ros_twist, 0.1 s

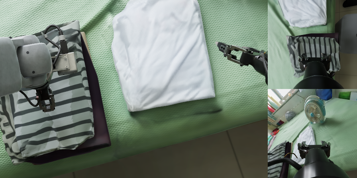R 532 -325 136, 71 27 -65, -11 -87 -48, 87. L 520 156 105, 15 2 -99, -99 -1 -15, 88. Camera 126 12 1168, 31 -6 -95, -20 -98 0

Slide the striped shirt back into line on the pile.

right_twist: {linear: {x: 0.000, y: 0.000, z: 0.000}, angular: {x: 0.00, y: 0.00, z: 0.00}}
right_gripper: {position: 0.088}
left_twist: {linear: {x: 0.012, y: -0.021, z: 0.000}, angular: {x: 0.00, y: 0.00, z: 0.00}}
left_gripper: {position: 0.088}
